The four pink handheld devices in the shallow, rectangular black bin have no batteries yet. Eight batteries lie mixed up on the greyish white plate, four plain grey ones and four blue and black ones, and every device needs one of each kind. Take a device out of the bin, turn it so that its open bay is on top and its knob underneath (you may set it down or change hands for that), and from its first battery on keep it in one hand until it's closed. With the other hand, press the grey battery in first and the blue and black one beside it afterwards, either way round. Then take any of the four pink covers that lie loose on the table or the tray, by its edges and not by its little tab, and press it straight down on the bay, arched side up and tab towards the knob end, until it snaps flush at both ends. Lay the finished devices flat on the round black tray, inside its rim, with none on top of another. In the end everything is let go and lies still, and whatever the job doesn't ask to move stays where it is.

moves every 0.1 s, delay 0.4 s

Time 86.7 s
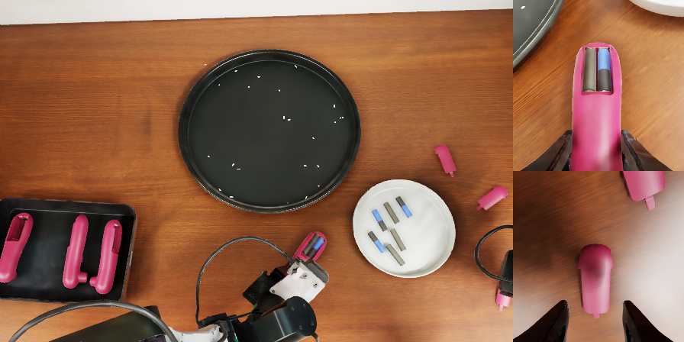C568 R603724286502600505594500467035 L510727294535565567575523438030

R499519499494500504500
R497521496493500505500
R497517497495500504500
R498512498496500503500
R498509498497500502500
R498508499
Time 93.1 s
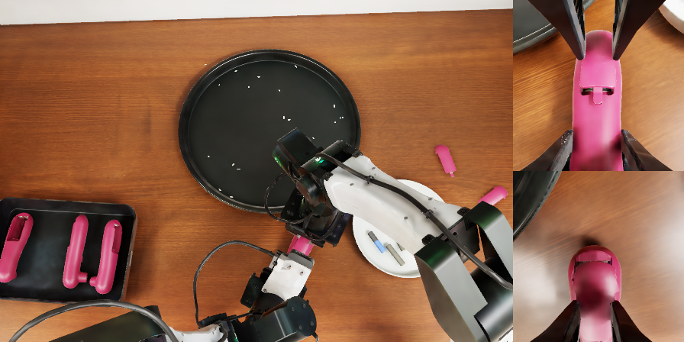C568 R515722307486598486589506454020 L508727295532564570589504455030

L505500498499502499490
L506500498499503499490
L506500498499503499490
R500501499499502500490 L505500498499503499490
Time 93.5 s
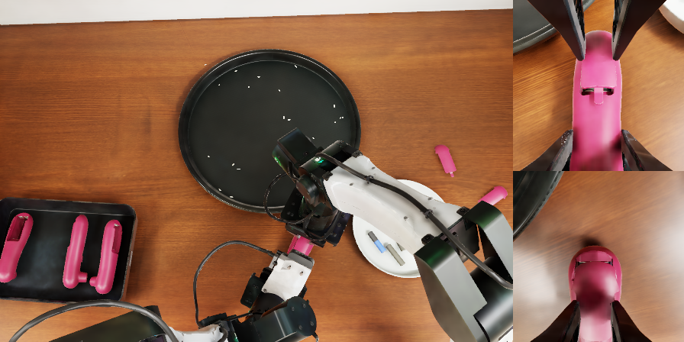C568 R515722308486598486590506456020 L508727295532564570589504455030

R499502499499503500490 L505500497499503499490
R499503499498503500490 L505500497499503499490
R500504499498503500490 L505500498499502499490
R499503499 L505500498499503499490
R500502499 L506500498499503499490
R500502500 L506500498499503499490
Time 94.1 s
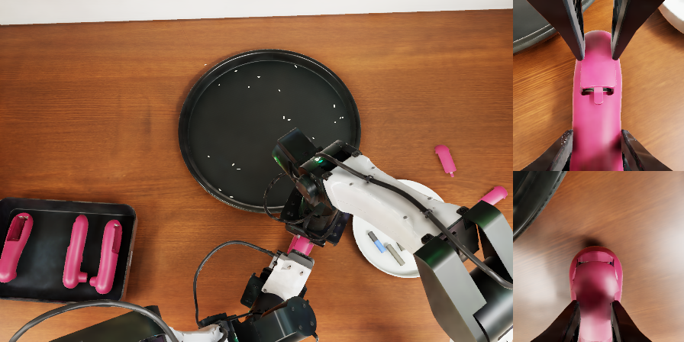C568 R515723308486598486590506457020 L508727295532564570589504455030

R500502500 L505500498499502499490
R500502500 L505500498499502499490
R500502500 L506500498499503499490
R500502499 L505500498499503499490
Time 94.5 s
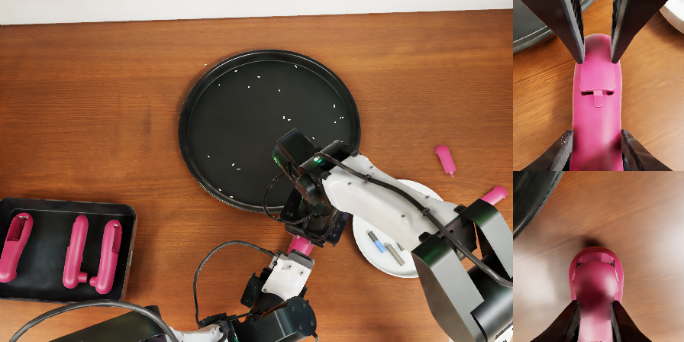C568 R515723307486598485590506456020 L508727295532564570589504455030

R501502499 L505500498499503499490
R501502499 L505500497499503499490
R501502499 L505500498499502499490
R501502499 L505500498499502499490
R501502499 L506500497499503499490
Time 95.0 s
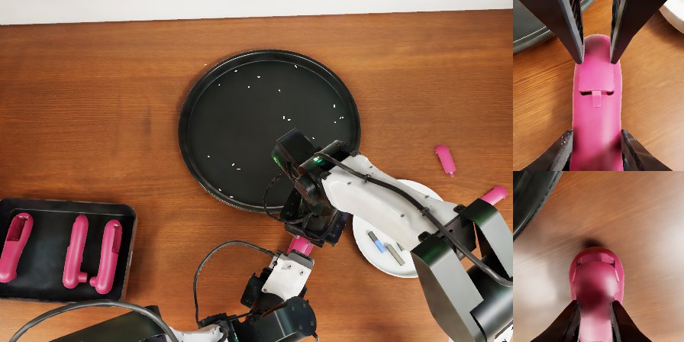C568 R515723307486598485589506455020 L508727295532564570589504455030

R501502499 L506500498499503499490
R501502499 L505500498499503499490
R501501499 L505500498499503499490
R501501499 L506500497499503499490
R501501499 L505500498499503499490
R501501499 L505500498499503499490
R501501499 L505500497499503499490
R501501499 L505500497499503499490
R501501499 L505500498499503499490
R501501499 L506500498499503499490
R501501499 L505500497499503499490
L505500497499503499490
L506500498499503499490
L506500498499503499490
L505500497499503499490
R504509494498499498490 L505500497499503499490
R506517489495499496490 L506500498499503499490
R509525485493499494490 L505500498499503499490
R512531481491498492490 L506500497499503499490
R511529481491498493490 L506499498499503499490
R511528481492500492490 L505499498499503499490
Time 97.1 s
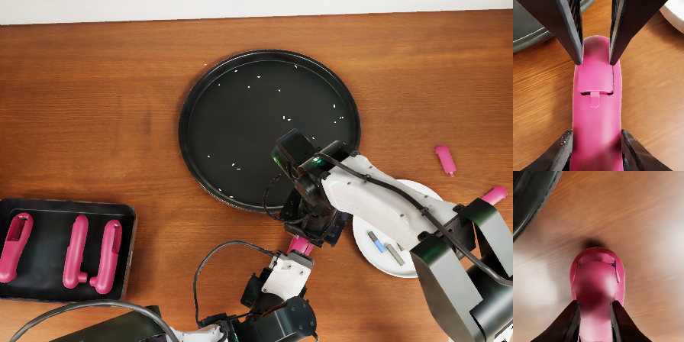C568 R515724307486598485589506454020 L508727295532564570589504456030

R511527481492500492490 L506499498499503499490
R511527481492500492490 L506499498499503499490
R511527481492500492490 L506499498499503499490
R511527481492500492490 L506499498499503499490
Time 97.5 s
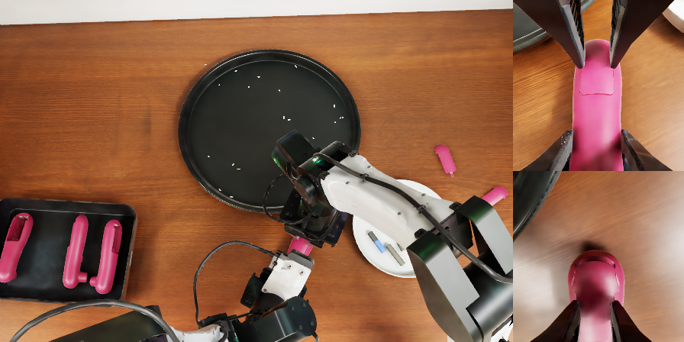C568 R515725307486598485589506455020 L508727295532564570589504456030

R511527481492500492490 L506499497499503499490
R511527481492500492490 L506499498499503499490
R514534475491500490490 L506499498499503499490
R516542470491499487490 L506499498499503499490
R515540471491499487490 L506499498499503499490
R515539471491499488490 L506499498499503499490
R514537472491499489490 L506499498499503499490
R514537472490500490490 L506499498499503499490
R514537472490500490490 L506499497499503499490
R514537472490499490490 L506499498499503499490
R514537472490499490490 L506499498499503499490
R514537472490499490490 L506499497499503499490
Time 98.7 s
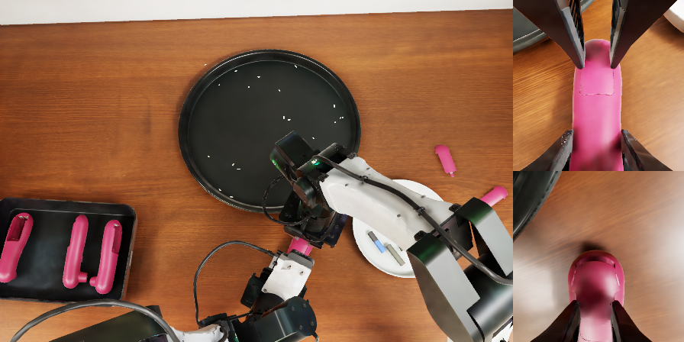C568 R515725307487598486589506456020 L508727295532564570589504455030

R504508491498501497490 L506499498499503499490
R494479510507502504490 L506499498499503498490
R498481506507502502514 L506499497499503498490
R502481502507501500509 L505499497499503499490
R502475503508501501505 L505499498499503499490
R500468507510499502500 L506499498499503499490
R500468510510500503500 L506499497499503499490
R501472510509500503500 L506499498499503499490
R502480508507500501500 L505499498499503499490
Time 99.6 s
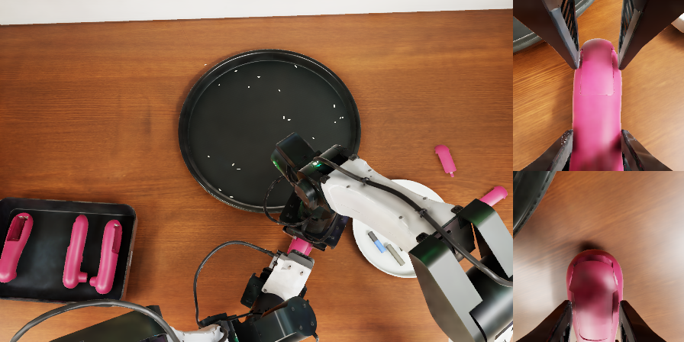C568 R515724307487598487589506454029 L508727295532564570589504456030

R502486506505500500500 L505499498499503499490
R501491504504499500481 L505499497499503499490
R500496503502499500481 L506499498499503499490
R500500502501499499490 L505499498499503499490
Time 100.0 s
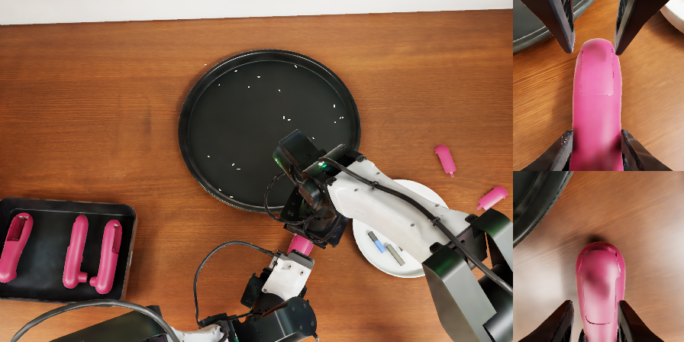C568 R515721308484598491588510454029 L508727295532564570589504456030

R501504501500499498500 L505499497499503499490
R500505502 L506499497499503499490
R500503504 L505499498499503499490
R503508498499499498500 L505499498499503499490
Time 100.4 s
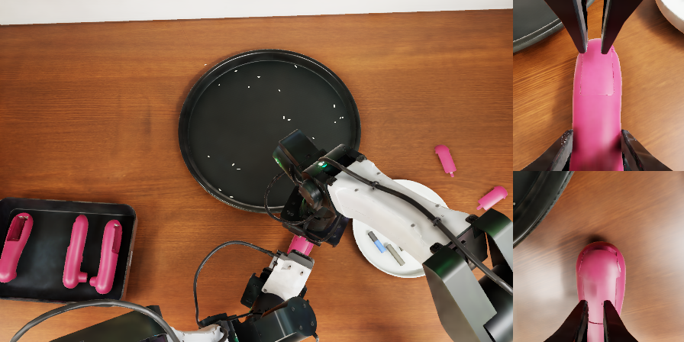C568 R515721308485598490588509454010 L508727295532564570589504456030

R507516491495499495500 L505499497499503499490
R510523485493498493500 L505499497499503499490
R513531481491498492500 L506499498499503499490
R513530481491498492500 L505499498499503499490
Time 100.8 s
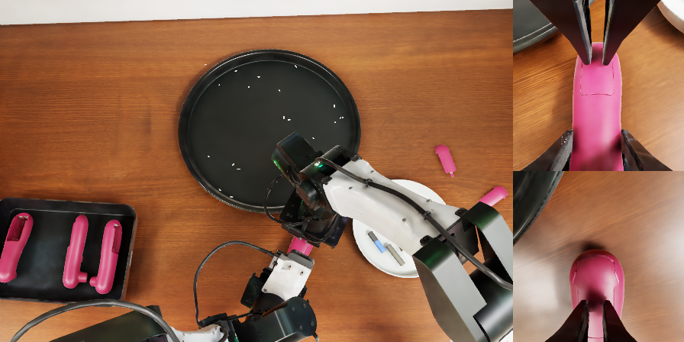C568 R515724308486598489589507454010 L508727295532564570589504456030

R513530481491498492500 L505499498499503499490
R513530481491498492500 L505499498499503499490
R513529481491498492500 L505499498499503499490
R513529481491498491500 L505499498499503499490
R513529481491498491500 L505499498499503499490
R513529481491498492500 L505499498499502499490
R512529481492498492500 L505499498499502498490
R512529481492498492500 L505499498499503499490
R505501497499499498500 L505499498499503499490
R496473514505501504500 L505499498499503499490
